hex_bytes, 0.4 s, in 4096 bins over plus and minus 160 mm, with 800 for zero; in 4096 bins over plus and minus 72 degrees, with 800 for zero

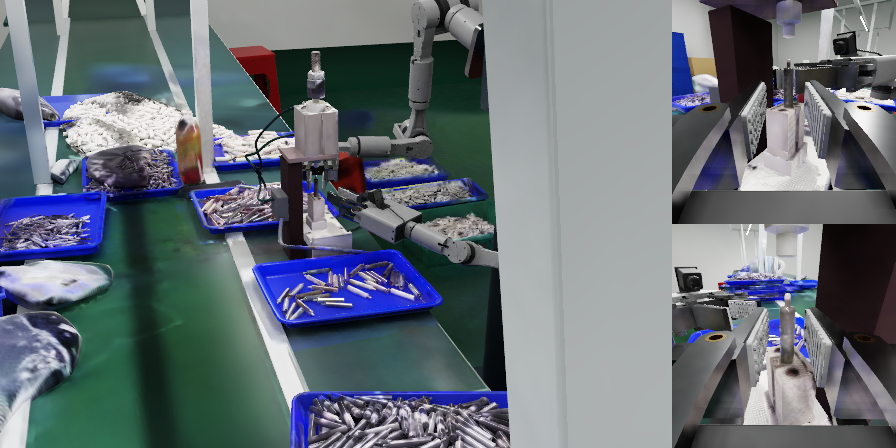R -44 682 1785, -2 5 -100, -100 1 2, 25. L 6 690 1726, -74 -11 66, 66 -1 75, 27. Camera 851, 0 40 92, 100 0 0

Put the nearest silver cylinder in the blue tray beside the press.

8097F281E804805805B088008008008008008009B3
